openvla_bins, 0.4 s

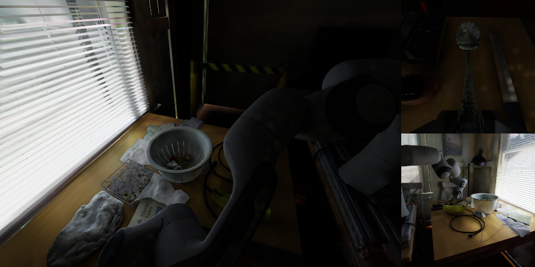R -2 407 387, 53 74 42, -26 61 -75, 22. Camera 607, 1 -77 -63

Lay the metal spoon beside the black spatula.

134 139 134 127 131 123 0
